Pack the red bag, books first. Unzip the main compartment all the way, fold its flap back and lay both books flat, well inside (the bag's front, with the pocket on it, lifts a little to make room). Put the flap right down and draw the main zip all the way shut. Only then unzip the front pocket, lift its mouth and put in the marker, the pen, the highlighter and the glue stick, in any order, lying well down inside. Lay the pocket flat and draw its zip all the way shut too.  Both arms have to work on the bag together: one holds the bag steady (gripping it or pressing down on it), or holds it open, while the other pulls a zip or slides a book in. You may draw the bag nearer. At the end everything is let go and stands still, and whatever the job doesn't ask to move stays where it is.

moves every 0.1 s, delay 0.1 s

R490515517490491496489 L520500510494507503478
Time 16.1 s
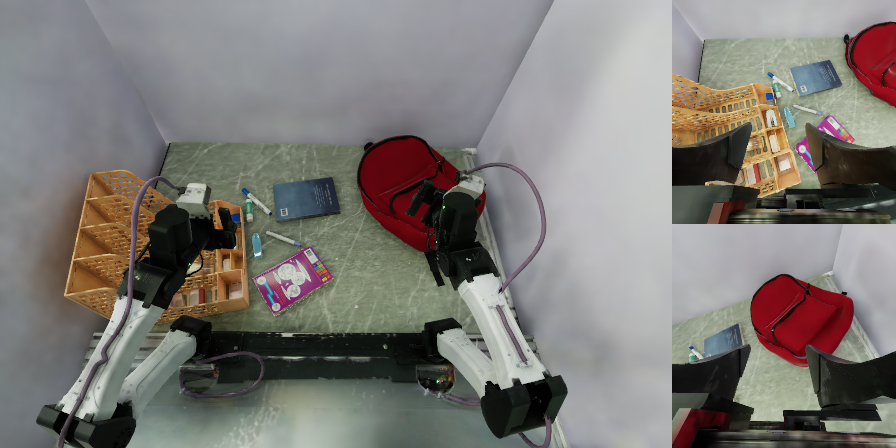C559 R565675377512532594596521481085 L432681362512542590599495489082

R481530534480483492489 L539500521487514506478
R473540549472475488481 L556498530482520509463
R468543556468470486488 L560493535481521510477
R465537553470467487481 L558490532483521510463
R466527550472466488488 L558487527483523509477
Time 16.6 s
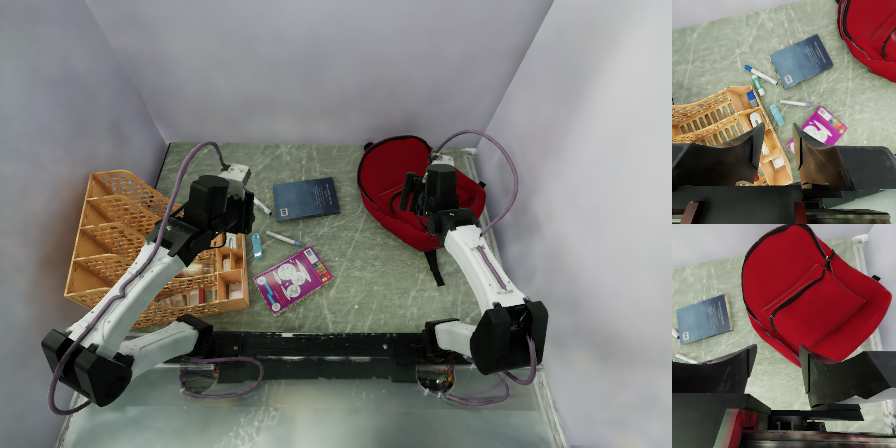C559 R556695396494567574600505503058 L453683375524566571594501467029

R467526550472466488481 L559488526483524508463
R469534547470466487488 L559493523480525509477
R470541542469466486481 L539498510485519507487
R470543537469466486488 L519499498490512504500
R477528516477474490492 L501499486494507502500
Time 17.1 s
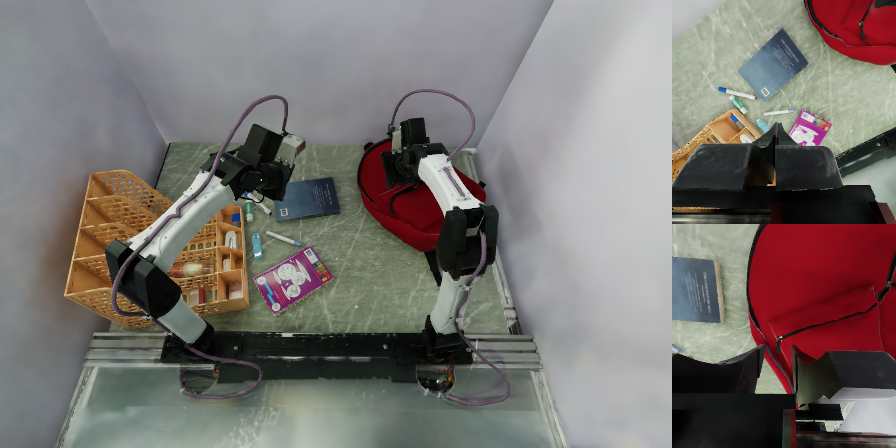C559 R546711422485589543593498536032 L471683384531580552585501447000

R485513495485482494500 L497493488498504500500
R494499477490489497500 L499489494500503499500
R497485485497494499500 L500488496501503498500
R496483493500495500500 L500488498502502498500
R495482497502496501500 L500489499502502498500
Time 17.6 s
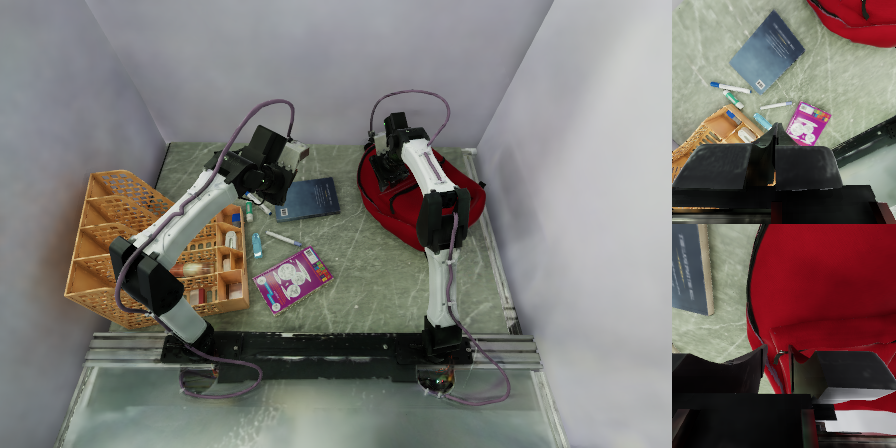C559 R545716419485595529589500546032 L471683382532581549583501444000

R495482499503497501500 L499492500
R495485501503498501500 L499494500
R496488501503499501500 L499497501
R497490501
R499494501 L499501502
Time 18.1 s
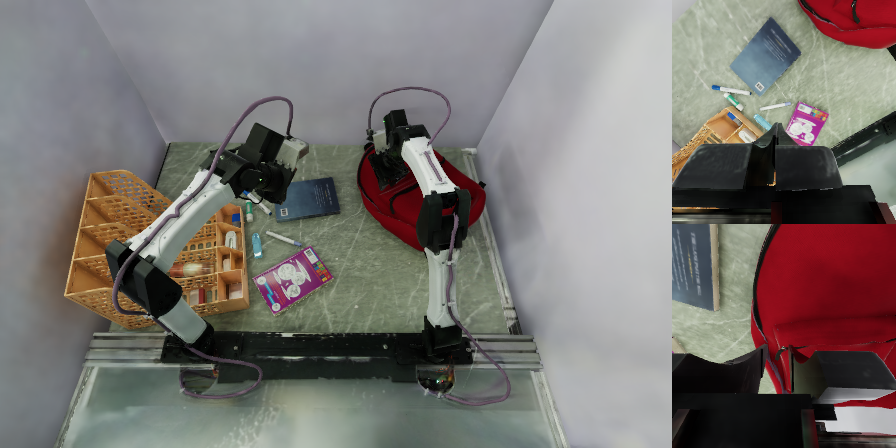C559 R544713419483594530588500548032 L471681382534580549582500443000

L499501501
R500503501 L499501501
R500506501
R500505501
R500505501
R500505501
R500505501
R500505501
R500505501
R501505500
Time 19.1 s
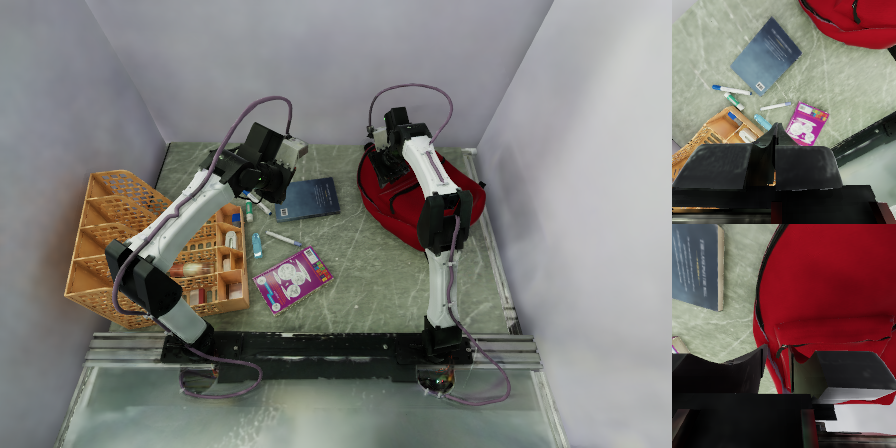C559 R544711419483593532587499548032 L471681382533580549583500444000

R501505500
R501505499
R501505499
R501505498
R501505498
R503517494
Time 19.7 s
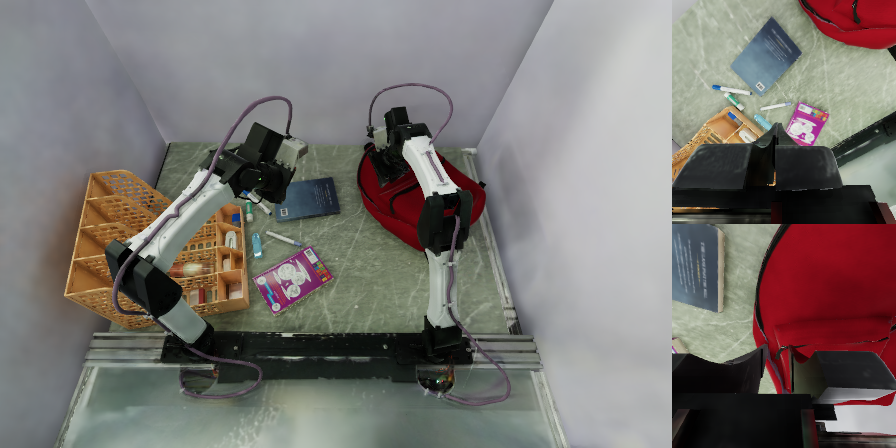C559 R544711419483593532587499548032 L471681382533580549583500444000

R505528491
R506533491
R505521497504500501500
R502505509509500502500
R501502510509500502500
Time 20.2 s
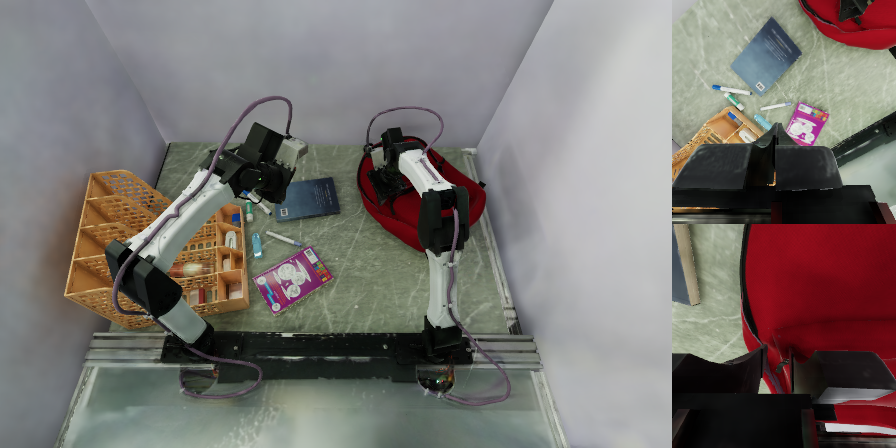C559 R545728413484596525587502549032 L471681382533580549583500444000

R501503510507501502500
R502504508506501501500
R502504506505501501500
R502503506504501501500
R503506506503501501500
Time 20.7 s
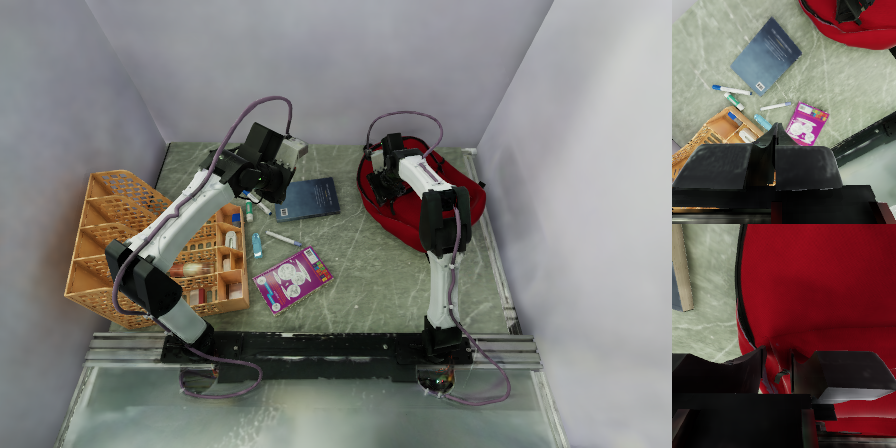C559 R545731414484594529587500549032 L471681382533580549583500444000

R503509506
R502512505
R503515505
R503517504
R503517504
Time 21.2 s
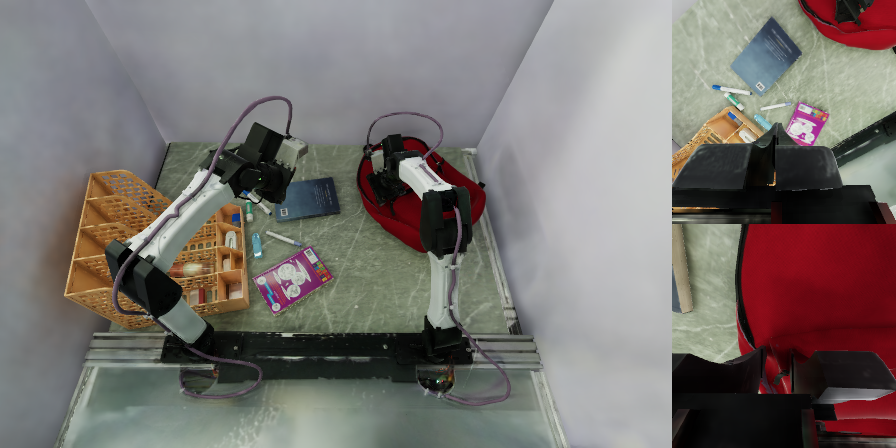C559 R544731415483594531587500549032 L471681382533580549583500444000

R503516504
R503516503
R503515503
R503516502
R503516502
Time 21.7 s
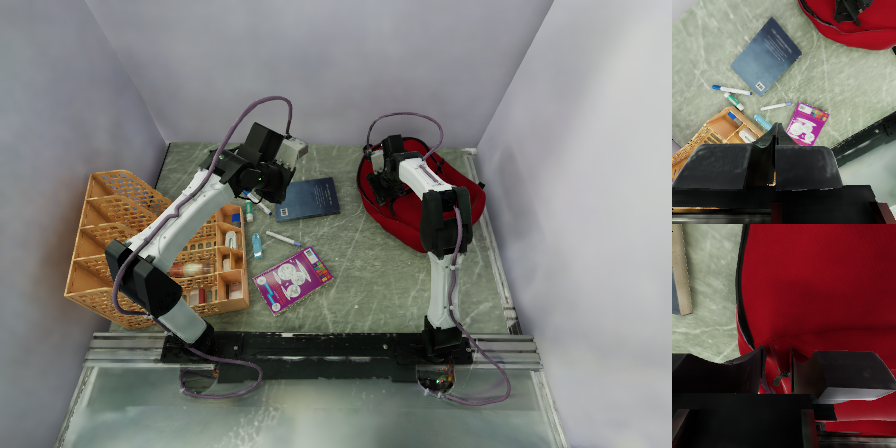C559 R544732415483593532587499549032 L471681382533580549583500444000

R504515501
R504516501
R504516500
R504516500
R504505500498501500495
R504495500498501499495
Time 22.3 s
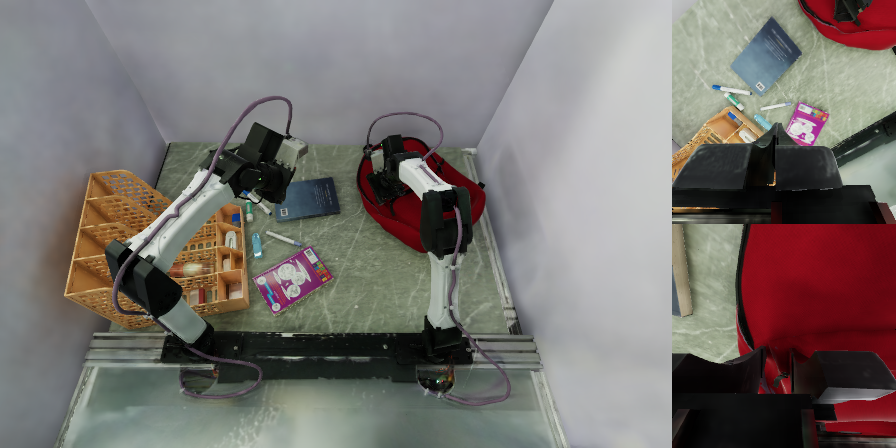C559 R544732416483593533587499549031 L471681382533580549583500444000

R503495500498500500470
R502496499498500500473
R502497499498500500484
R503497500
R502497500
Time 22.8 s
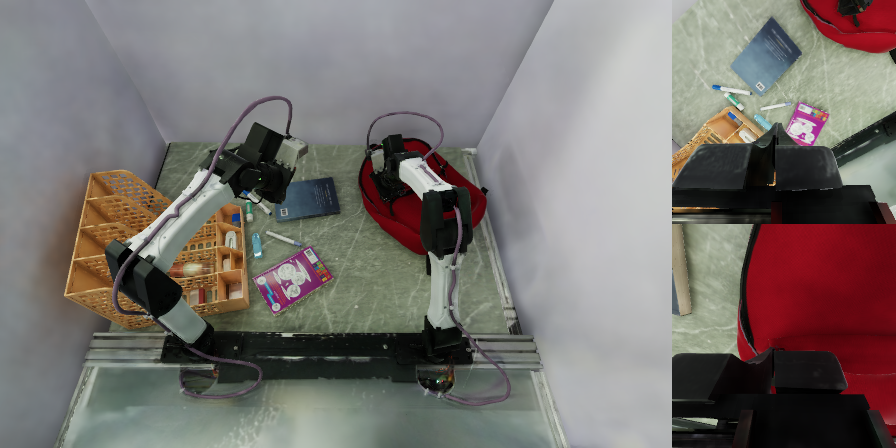C559 R545731416483593533587499549003 L471681382533580549583500444000

R503497500
R502497500
R502498500
R502498500
R502498500
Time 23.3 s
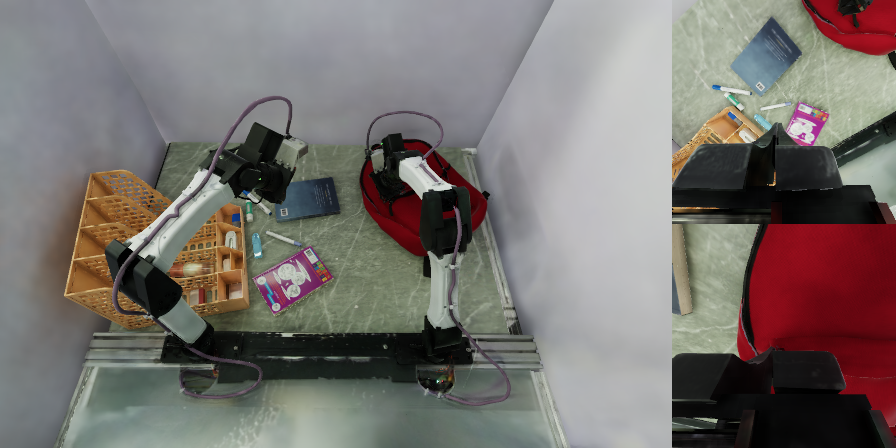C559 R545731416483593531587499549002 L471681382533580549583500444000

hold
hold
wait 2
R503500486500496500499
R506500471500492500499
R506500472500492500499
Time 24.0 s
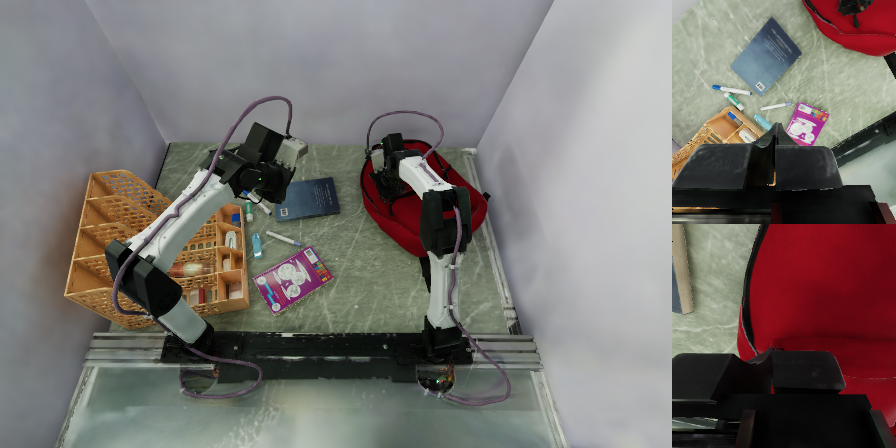C559 R545731413483594531586499551002 L471681382533580549583500444000

R508497462500490500499
R509498459500488500499
R508497465501489501499
R509497461500487501499
R509498462501486501499
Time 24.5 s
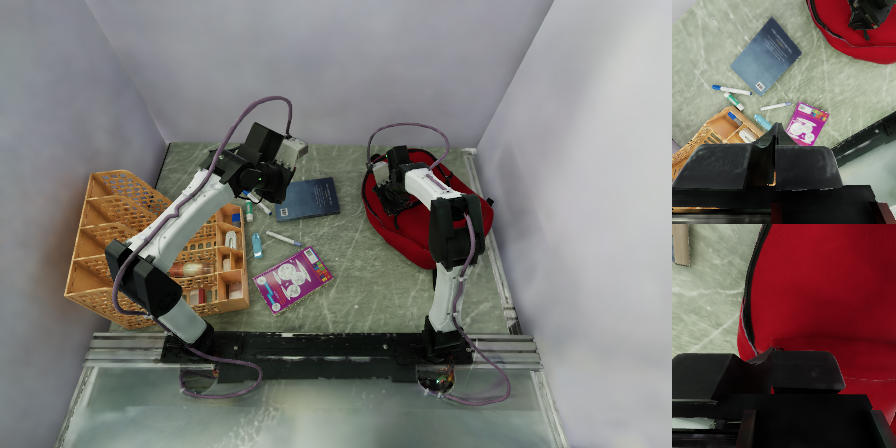C559 R548731400481594527581499559002 L471681382533580549583500444000

R506497468502488502499
R506497463501487502499
R506497462502486502499
R505498468502487502499
R505496463502486503499
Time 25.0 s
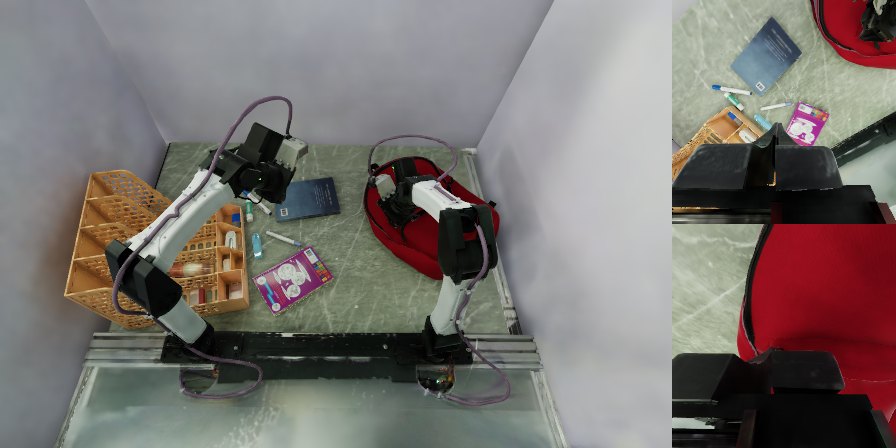C559 R551731388478594524573500568002 L471681382533580549583500444000

R505497462502485503499
R504498468502487503500
R503497464502486503500
R503498461502485503500
R503500466502487503500
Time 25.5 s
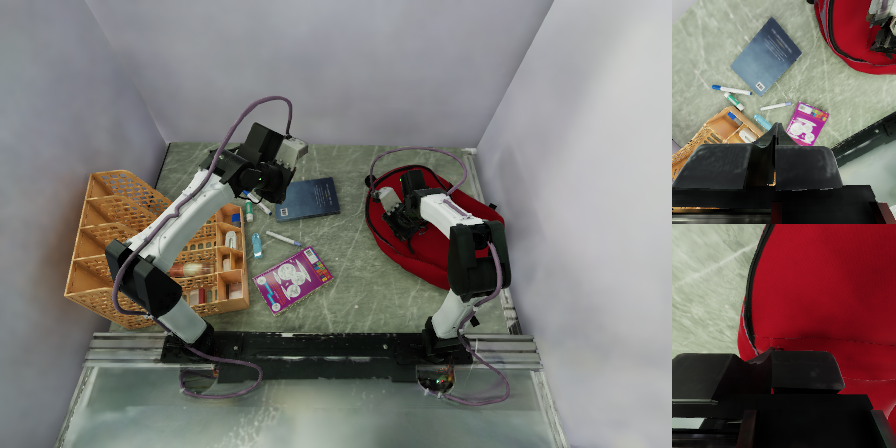C559 R554730377476594522565499576002 L471681382533580549583500444000

R503499462502486503500
R504500460501485503500
R503502466501487503500
R503501464500487503500
R502502466500487503500
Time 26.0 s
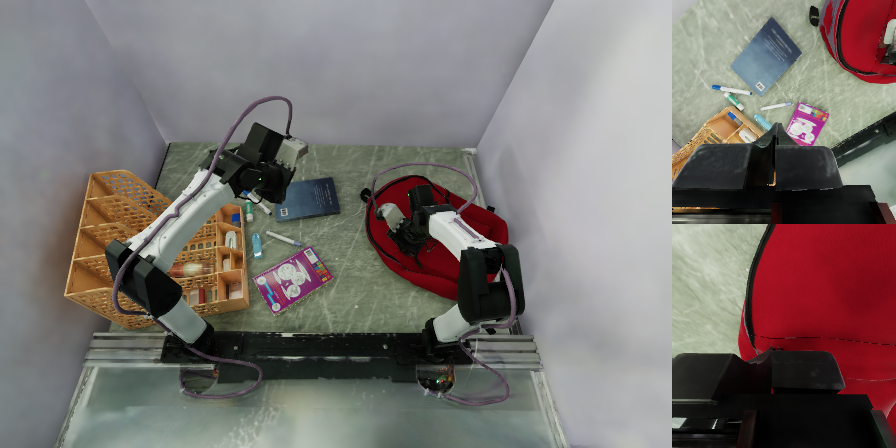C559 R556729365472594520556499583002 L471681382533580549583500444000

R503504464500487502499
R501503470500489502499
R500503474500490502499
R501504477500490502499
R502505477500490502499
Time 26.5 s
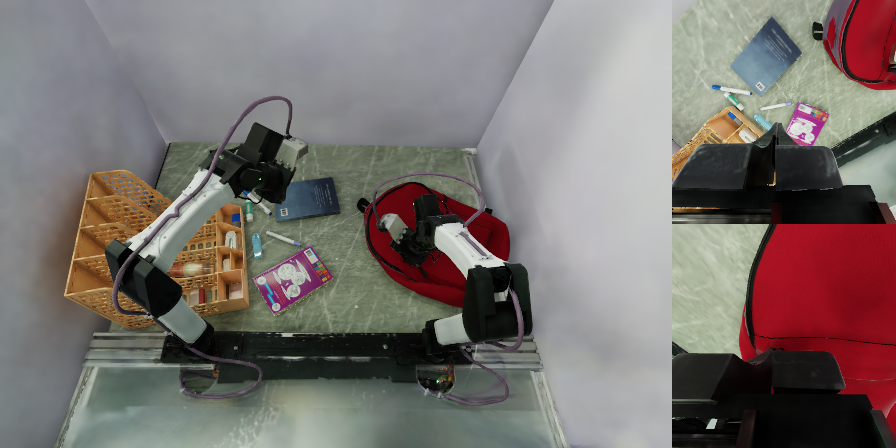C559 R558728357470594518550499587002 L471681382533580549583500444000

R501505477500491502499
R500505479499491502499
R500505480499492502499
R500505480499492501499
R500506479499492501499
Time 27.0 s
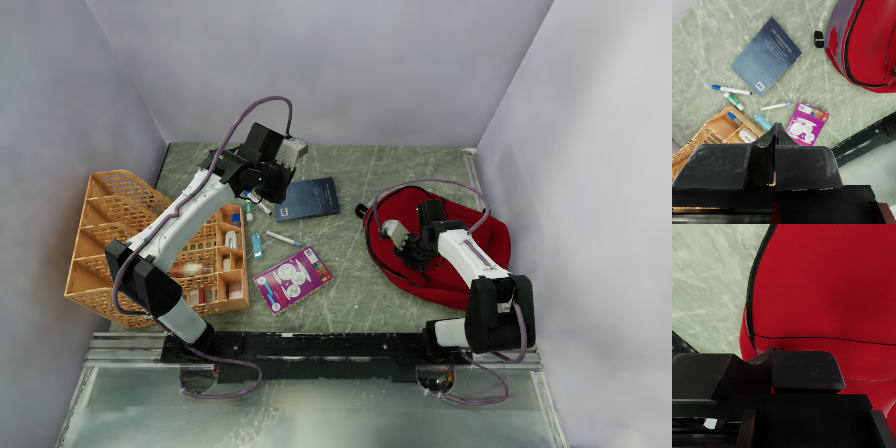C559 R558728353469593517546499589002 L471681382533580549583500444000

R500506481499493501499
R499506485499494501499
R499507488499495502499
R499507489499495501499
R499507489499495501499
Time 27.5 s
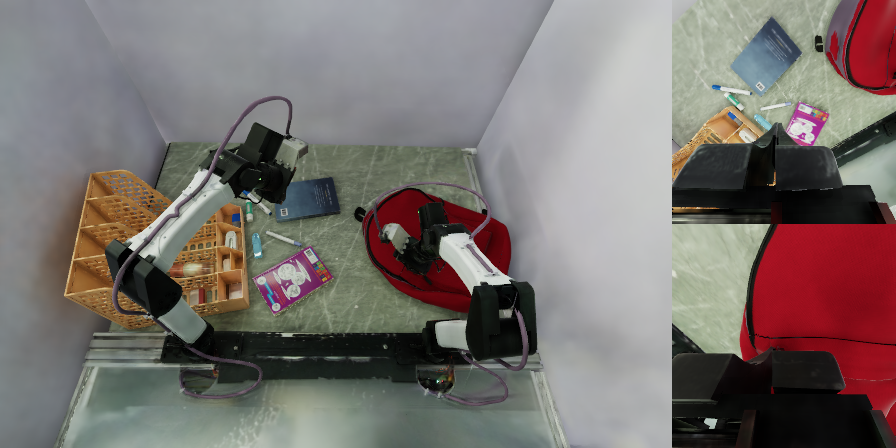C559 R559728352469594516544499590002 L471681382533580549583500444000

R498507489499495502499
R498506491499496502499
R498504494499497502499
R497503496
R497502497
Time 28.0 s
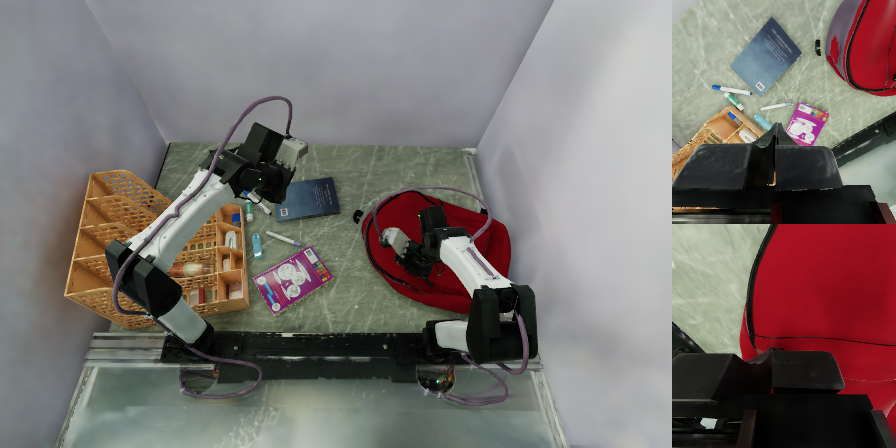C559 R559729350469594515541499591002 L471681382533580549583500444000

R496501497
R496501498
R496500499
R497500499
R497500499
R497500499
R497500499
R497500499
R497500499
R498500499
hold
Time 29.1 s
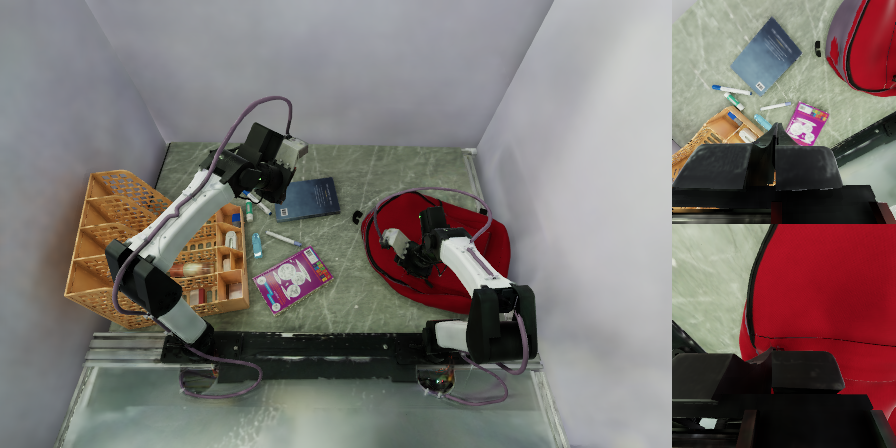C559 R559729349467593515540500592002 L471681382533580549583500444000

hold
hold
hold
R500499500500500499525 L524504491495495493500
R500497500500500499525 L548509482489491486500
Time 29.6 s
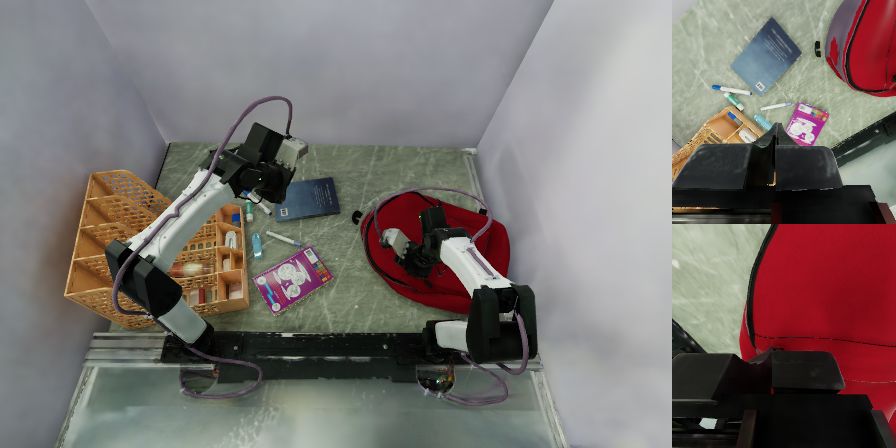C559 R558729349464592514540502592014 L472681381534581549584498446000

R502472501500501498521 L570512473484488480500
R506448506502501496500 L583513468481486476500
R513432519504508495500 L585510468480484473500
R520428529505515494500 L584507470479482471500
R534447541501529493500 L585506470479482471500
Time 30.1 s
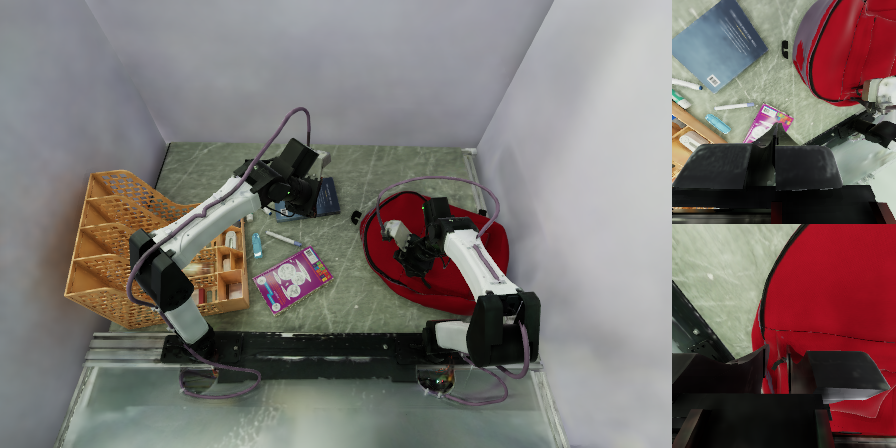C559 R556714352461591515542503591026 L497687371544581539587471460000

R545464551497540492500 L586508469478482471500
R552476561496547492500 L586510468477483471500
R556478567497550490500 L587510466477483471500
R557474570499552489500 L587508467477483471500
R558472573500554488500 L587505468478483470500
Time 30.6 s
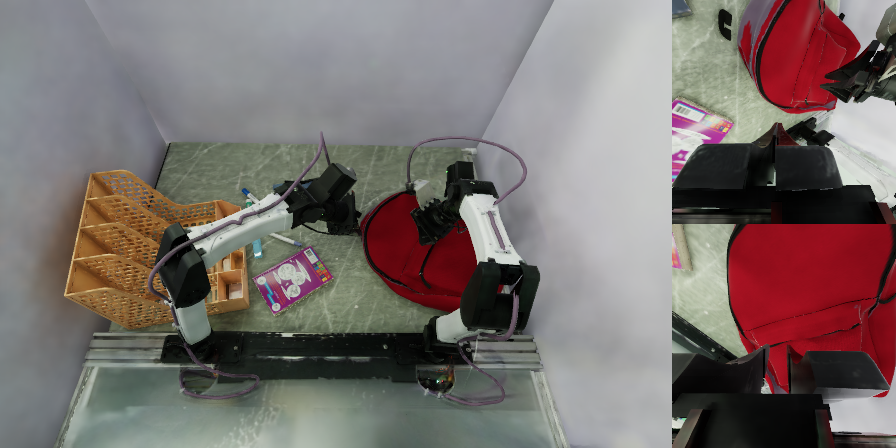C559 R569704371470592524579510560026 L526693360560574531580440490000

R559473571500555488500 L587503469478483470500
R560476568499556488500 L586503469478483470500
R554489555499549488500 L562498479484487477500
R547501544499542489500 L538493490490491484500
R536520525499529489500 L517486499496494490500
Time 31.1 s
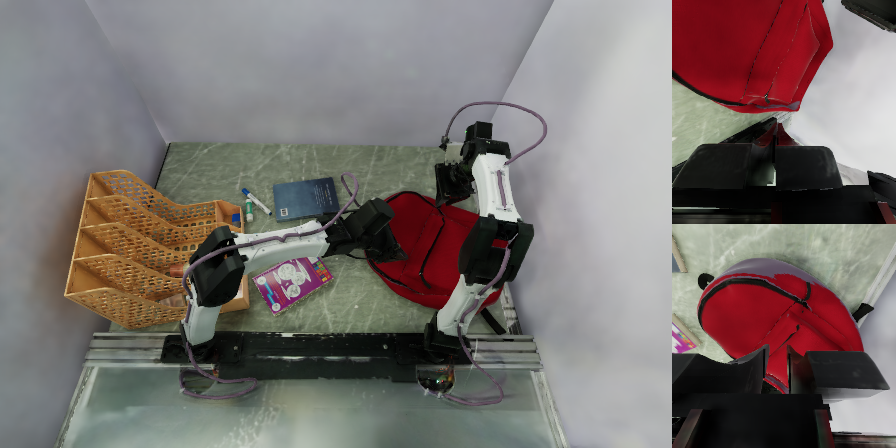C559 R583702395488595530599511506026 L553699348573563525561423518000

R530529519501519488500 L507485504499496493500
R526537517504512488500 L504489503500497495500
R525546516505509488500 L503491502501498496500
R525532517506507487500 L502492502
R526515520507506487500 L500495500
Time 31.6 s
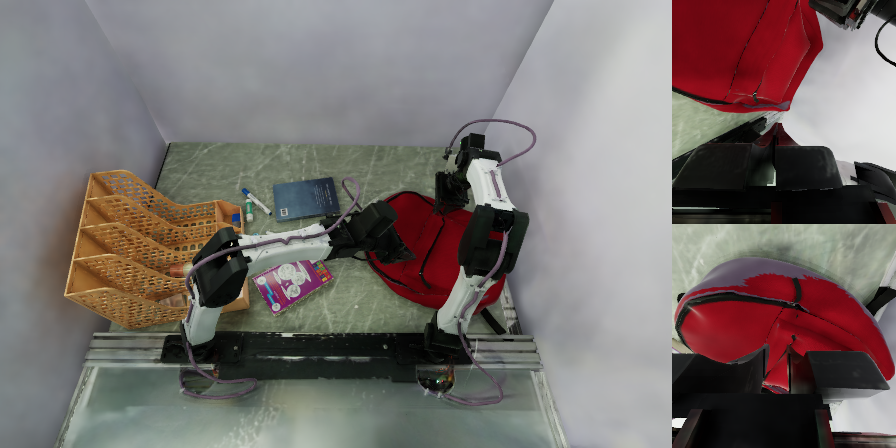C559 R583717394489596525599512497026 L555697349575560527556420520000

R526500522508506487500 L499497499
R525496519507505487500 L498498498
R524496515506505487500 L498498498
R524496513505505487500 L499497498
R522497511504505488500 L499495498
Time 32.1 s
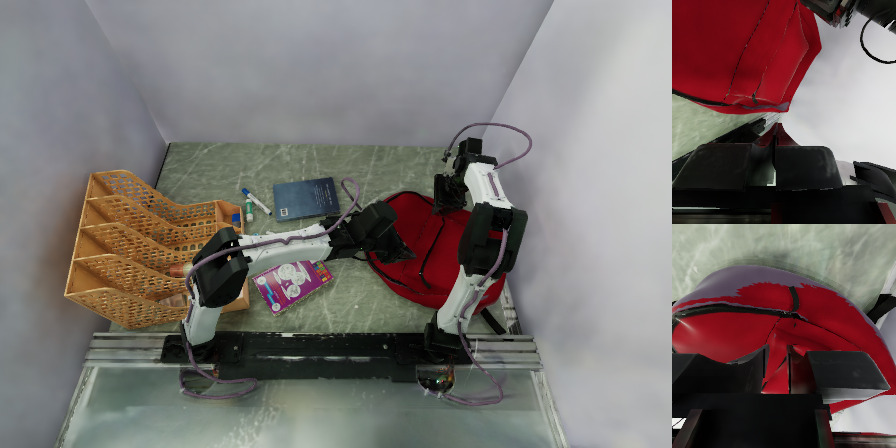C559 R585717398493595531600508496026 L555697349575560527556420521000

R519497507502505490500 L499495499
R515497504501504492500 L500495499
R511498502500502494500 L499496499
R507498502500501496500 L500496499
R503498502 L500498499
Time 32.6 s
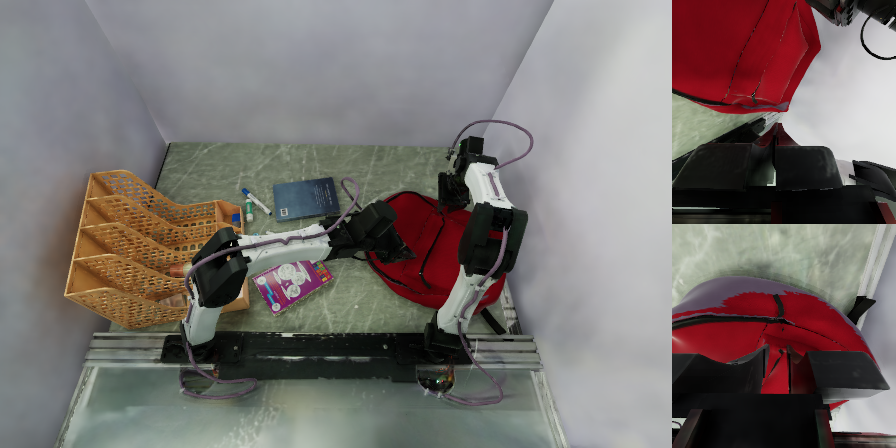C559 R589717399501595532600501493026 L555696349576559528556419520000

R501497502
R500497502
R499498501
R498499500
R498500499
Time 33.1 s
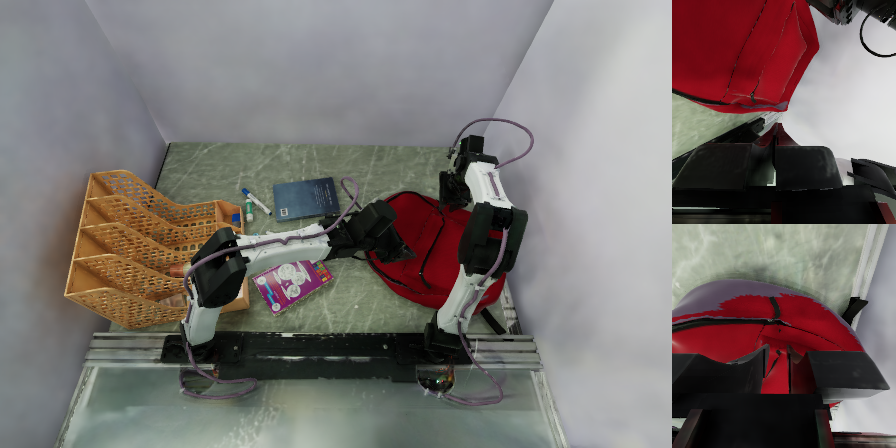C559 R590717400503595533600500492026 L554696349576559528556419520000

R498500499
R498500499
R498500499
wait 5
R499510500500502501500
R499518502
R499523503500503500500
R498527502
R499528500
R499525500
R499519501
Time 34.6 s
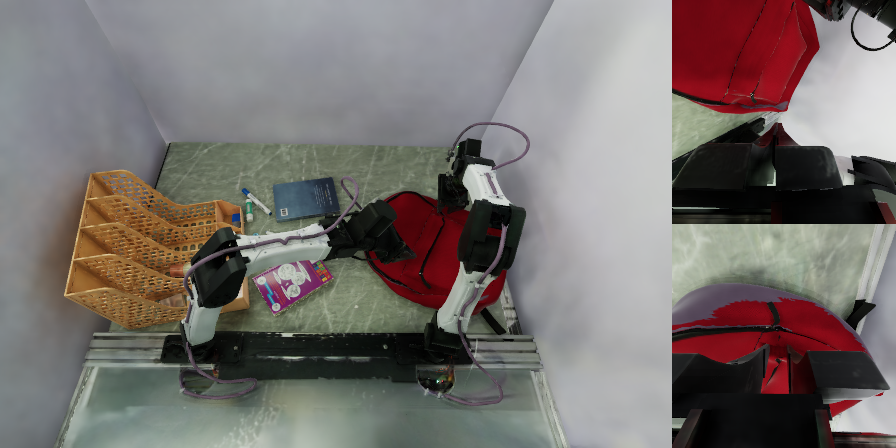C559 R590723402503595532600500491026 L554696349576559528556419520000

R499518500
R499518499
R499520498
R499521498
R499519498
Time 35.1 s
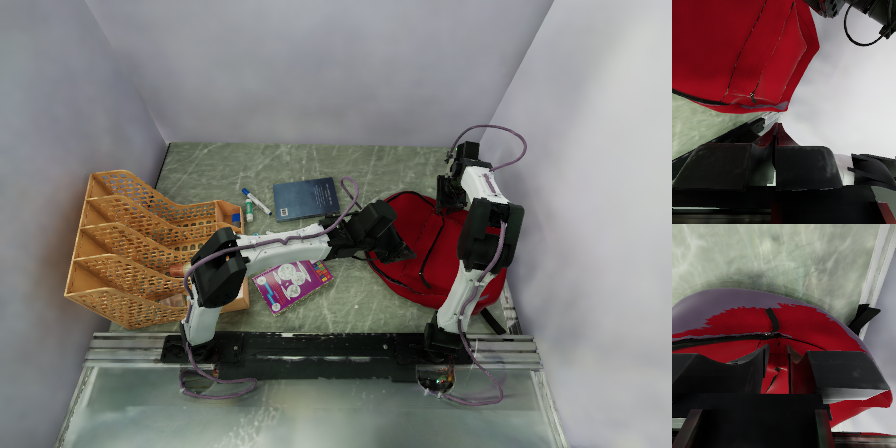C559 R590726403503594533600500491026 L554696349576559528556419520000

R498516497
R498513496
R498511495
R498511495
R498511495
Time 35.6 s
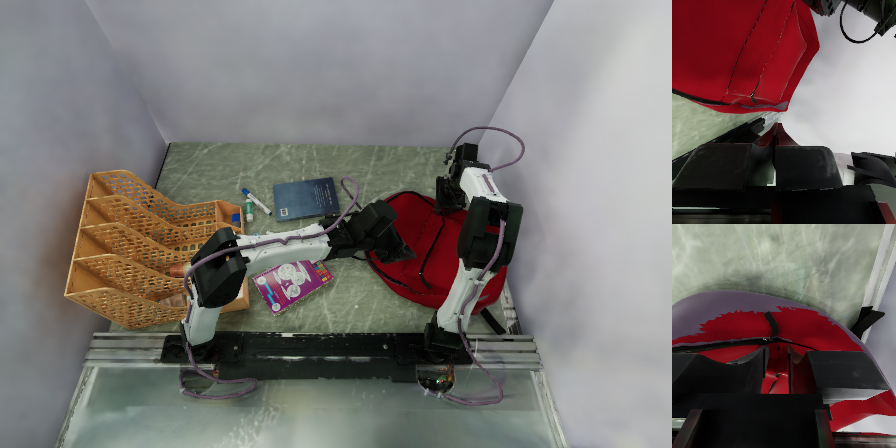C559 R590727403503594533600500490026 L554696349576559528556419520000

R498510495
R498509495
R499504498
R499502499
hold
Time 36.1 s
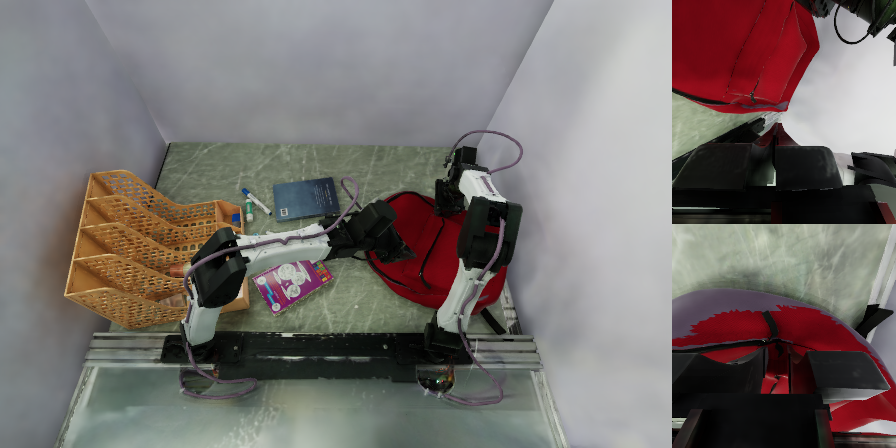C559 R590729402503594533599501489026 L554696349576559528556419520000

hold
hold
hold
hold
hold
